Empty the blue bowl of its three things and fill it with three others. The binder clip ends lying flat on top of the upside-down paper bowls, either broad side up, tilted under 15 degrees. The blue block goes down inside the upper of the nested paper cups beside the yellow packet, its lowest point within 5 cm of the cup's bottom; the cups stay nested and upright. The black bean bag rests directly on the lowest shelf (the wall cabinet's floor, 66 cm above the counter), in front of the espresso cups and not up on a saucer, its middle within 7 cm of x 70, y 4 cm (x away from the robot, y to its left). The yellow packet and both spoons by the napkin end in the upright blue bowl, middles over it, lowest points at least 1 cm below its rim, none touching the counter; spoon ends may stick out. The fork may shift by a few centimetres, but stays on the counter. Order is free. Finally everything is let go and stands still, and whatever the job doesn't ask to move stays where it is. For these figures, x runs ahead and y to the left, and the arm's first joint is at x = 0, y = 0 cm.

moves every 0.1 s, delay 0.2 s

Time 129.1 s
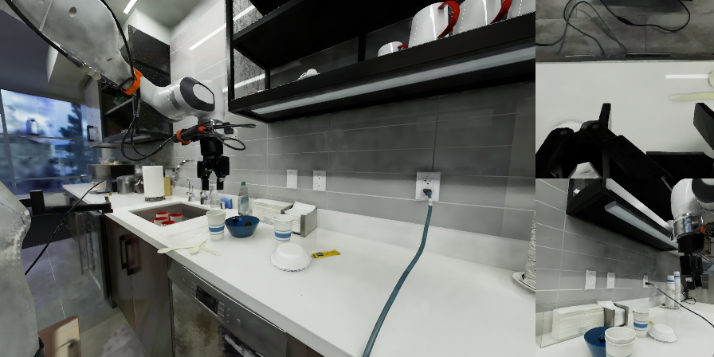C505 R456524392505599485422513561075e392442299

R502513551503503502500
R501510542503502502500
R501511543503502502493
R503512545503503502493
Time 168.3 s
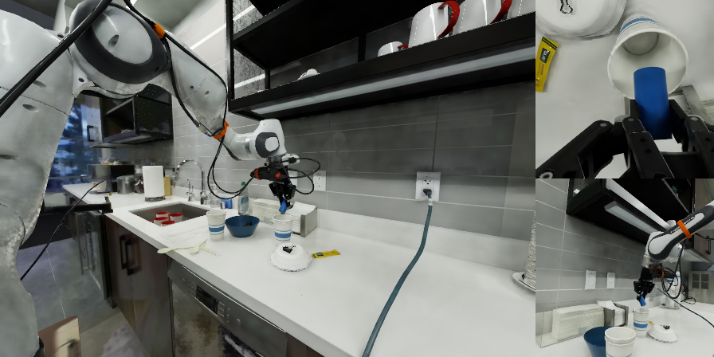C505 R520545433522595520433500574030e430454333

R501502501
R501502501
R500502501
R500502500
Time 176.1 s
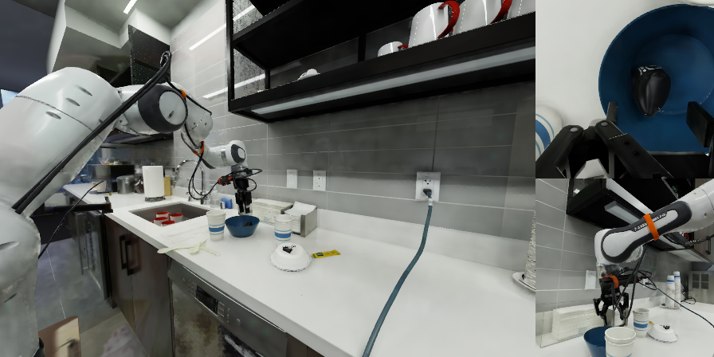C505 R473562459514598484448521583065e425468358

R493507511498501503500
R496506509
R497505508
R498505507
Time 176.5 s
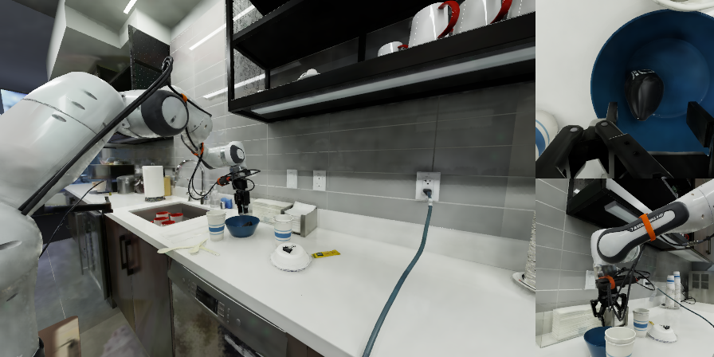C505 R471563460514598483449522583065e424470360

R497505507
R498505507
R499503506
R500501504
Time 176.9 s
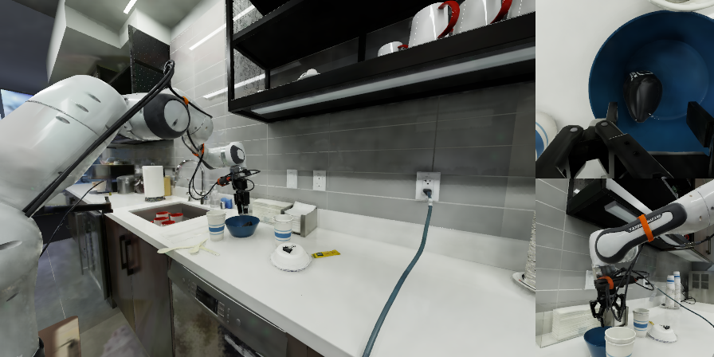C505 R470564461513597481449523583065e425472361

R500499502
R500498500
R499498499
R498499499
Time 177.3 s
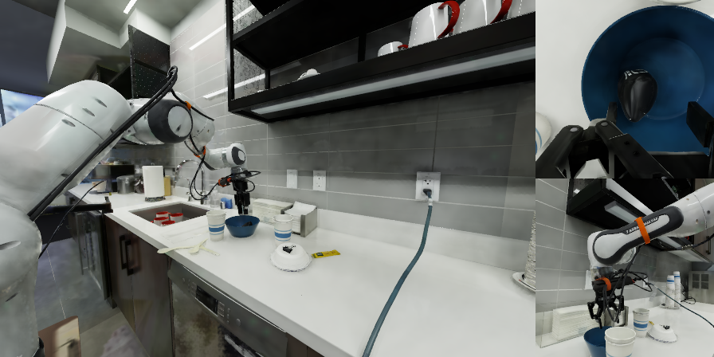C505 R471565462512597481449522583065e426474363

R498499498
R498500498
R498500498
R498500498
R499499498
R499499498
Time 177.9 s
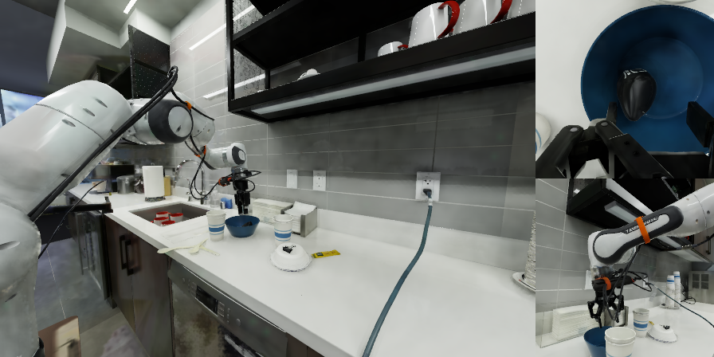C505 R470564462511598482449522583065e426474363

R500499498
R500499498
R500499498
R500499498
R500499498
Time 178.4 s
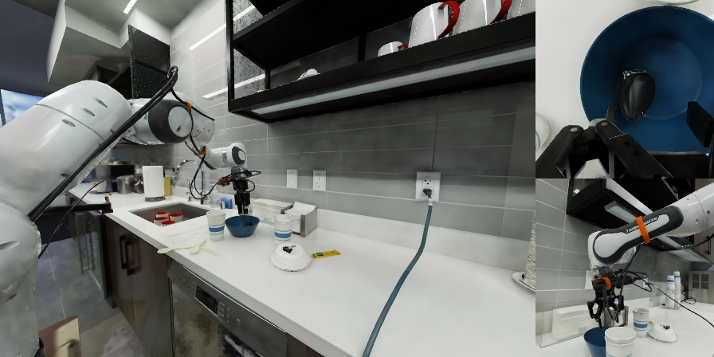C505 R470564462511598482449521583065e426474362

R500499498
R500500498
hold
hold
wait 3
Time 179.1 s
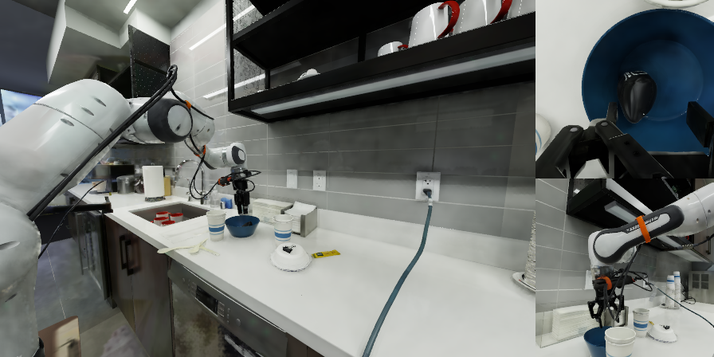C505 R470564462511598481449522583065e426473362

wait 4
R502511499499500498500
R503523497498501498500
R505534495497501497500
R507539498497501496500
R507535501498501496500
R507531504499501495500
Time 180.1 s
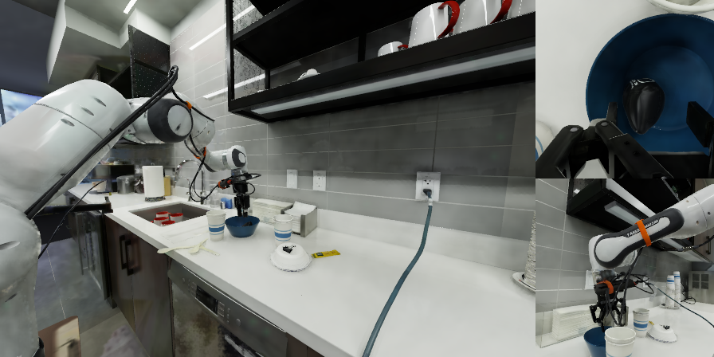C505 R470569459510597478449524583065e426474362

R507526505500501495500
R507522505501501495500
R507518505501501495500
R507516505501501495500
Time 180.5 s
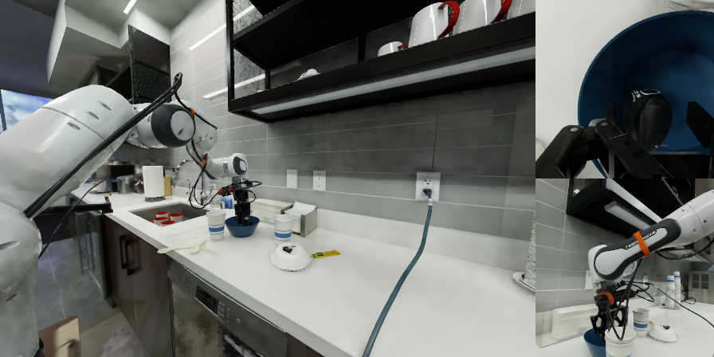C505 R471577457510597477449525582065e427476364

R507515506501501495500
R507515506501501495500
R507515506501501495500
R507516505501501495500
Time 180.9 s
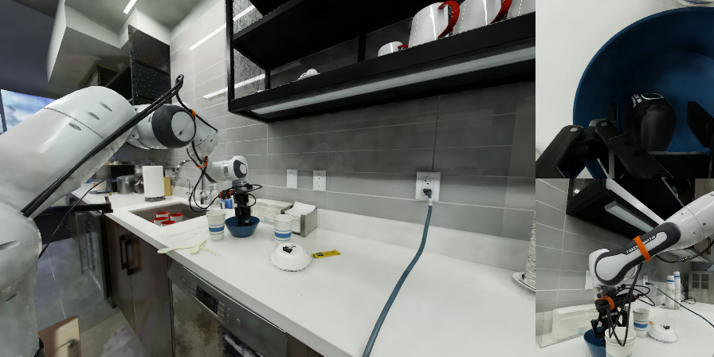C505 R471581457510597477449525582065e427477364

R507513506501501495500
R507510506500501495500
R506508507500501495500
R506506507501501495500
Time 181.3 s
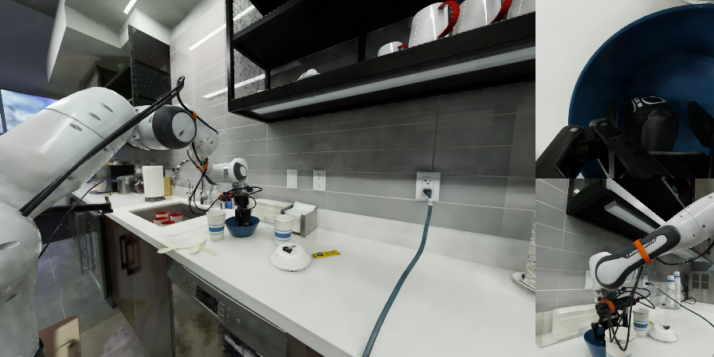C505 R471583456510597477449525582065e427477365

R506506507501501495500
R506506507501501495500
R504506507500500496500
R502504506
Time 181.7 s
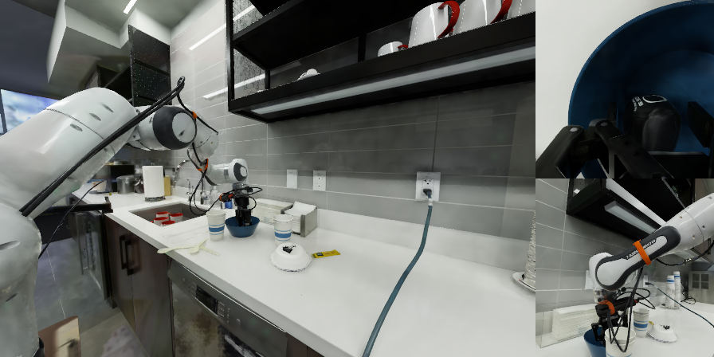C505 R472584457511597477450525583065e427477365

R501502505
R501499505
R502498503
R501498502
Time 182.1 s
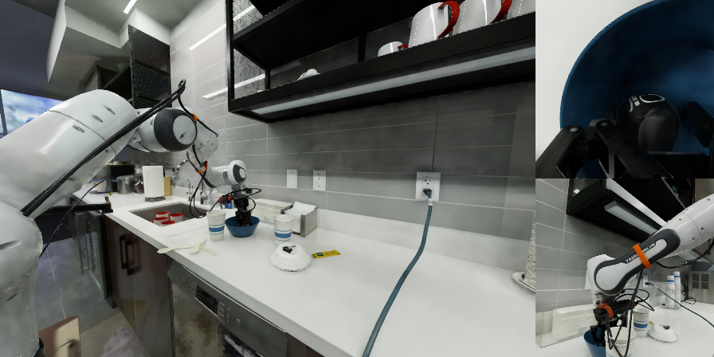C505 R473586457514596477451527583065e427478366

hold
hold
hold
R500500498
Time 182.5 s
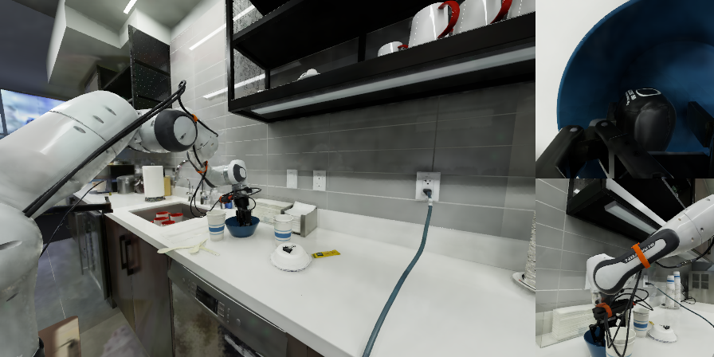C505 R473585459515596478451527583065e427479366

R500500498
R500500498
R500499498
R500499498
R500499498
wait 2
R500500499500500501460
R499500500500500501460
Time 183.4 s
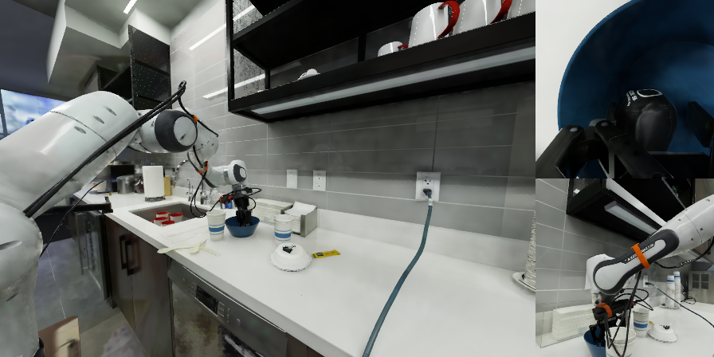C505 R473585458514596477451527583065e427479366

R499500500500500501460
R498500501501500501460
R498501501501500501460
R498501501501500501460
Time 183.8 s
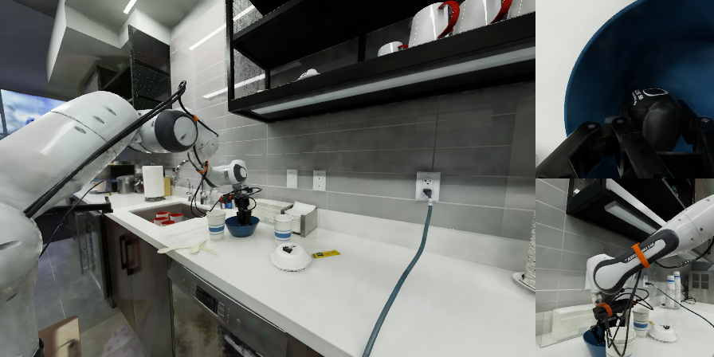C505 R474585458514596477451527583044e427479366

R498501501501500501460
R498501501
R498501500
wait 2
R497489503
R496478505
R493457509
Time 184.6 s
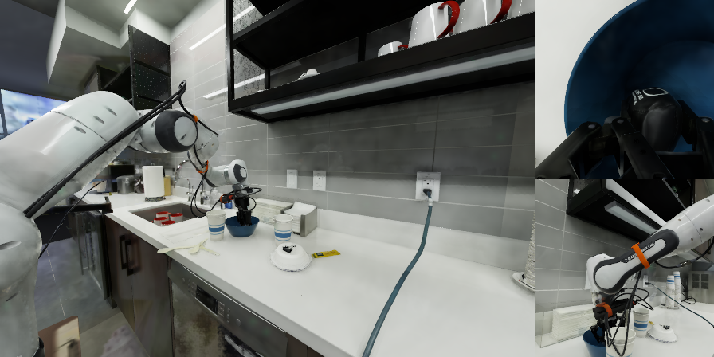C505 R473585458514596477451527583044e428479366

R492438510
R493422504503497498490
R495414498507494495490
R498414485510492493490
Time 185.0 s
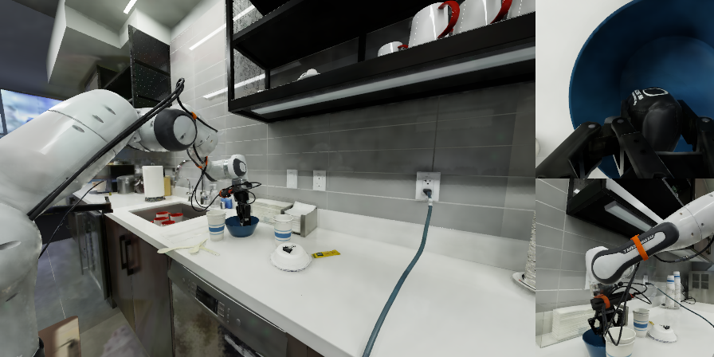C505 R472576462514597479450525583044e427477364

R500417471511491492490
R504422460512490491490
R507426451512489490490
R510429447513489490490
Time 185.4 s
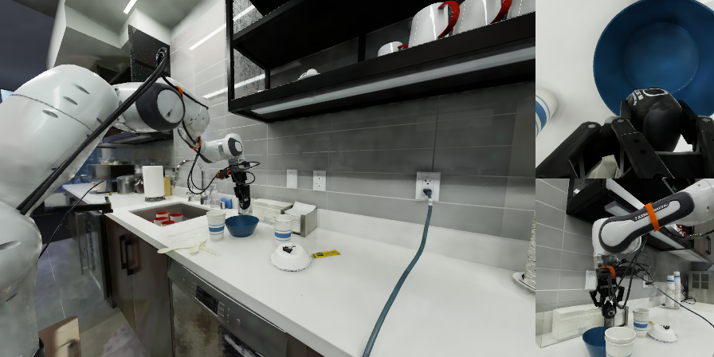C505 R472551463519598491445518582044e423465355

R510430445513489490490
R509431446513490490490
R507432447513490490490
R506432449514490490490
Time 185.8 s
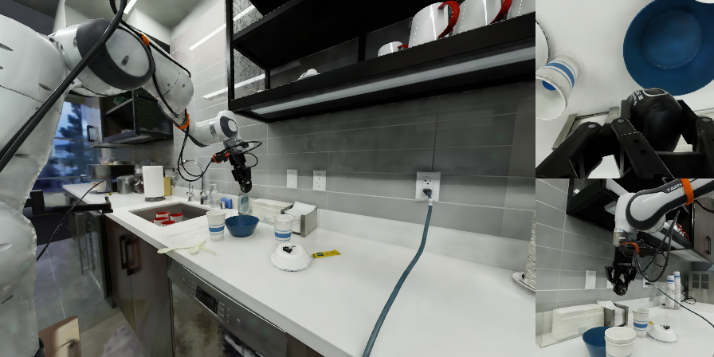C505 R475529453527596507438511578044e416451336

R506432451514490491490
R506432452515490492490
R507432454515490493490
R507431457515490493490
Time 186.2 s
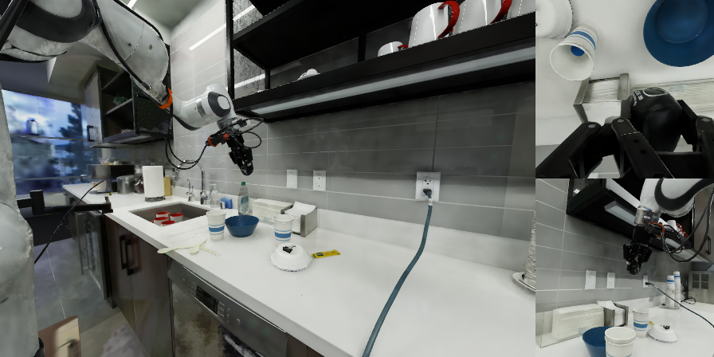C505 R478507442534591523431508572044e407444317

R507431459515490493490
R507430464515490493490
R508429467515490493490
R508428471514492492490
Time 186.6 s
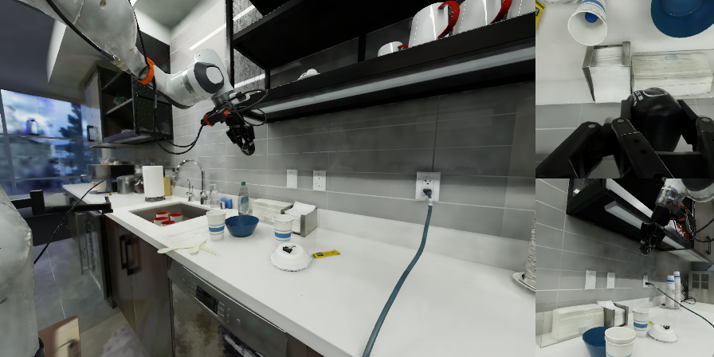C505 R481485431538584539425503566044e400442301

R509428474514494492490
R509427479514496492490
R509424484513497492490
R511421489513498492490
